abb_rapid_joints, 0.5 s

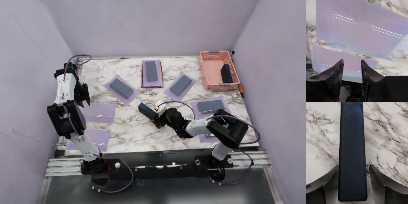R joints 49 96 29 43 1 0, 263 3 40, 59 69 -42, 75 -66 -1, 51. L joints 16 108 94 -71 1 0, 327 399 119, 8 2 -100, 26 -96 1, 30. Camera -148 45 959, 49 -3 -87, -4 -100 1
T_ROB_R: MoveAbsJ [49.2,96.5,29.2,42.7,0.8,-0.2], vmax, fine, tool0;
T_ROB_R: g_MoveTo 51.5;
T_ROB_L: MoveAbsJ [15.9,107.8,94.0,-71.0,0.9,0.1], vmax, fine, tool0;
T_ROB_L: g_MoveTo 29.8;

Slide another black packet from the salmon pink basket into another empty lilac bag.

T_ROB_R: MoveAbsJ [49.7,104.8,22.5,70.0,0.8,-0.8], vmax, fine, tool0;
T_ROB_R: g_MoveTo 51.3;
T_ROB_L: g_MoveTo 29.7;
